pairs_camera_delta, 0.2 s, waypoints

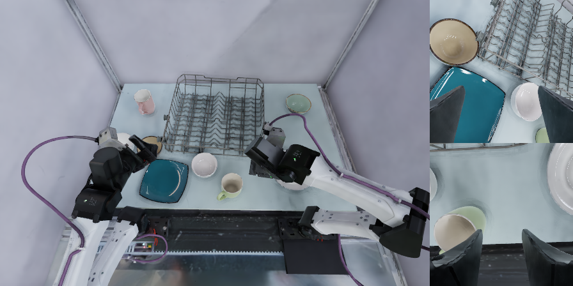R 158 88 733, -2 -7 100, 99 14 3, 44. L -242 29 715, 4 -57 82, 84 -42 -34, 83. Camera 855, -2 -51 -86

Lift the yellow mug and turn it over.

R: position x=-19 y=+22 z=-2 rotation rx=-8.7 ry=+2.1 rz=-1.2 grip=-1
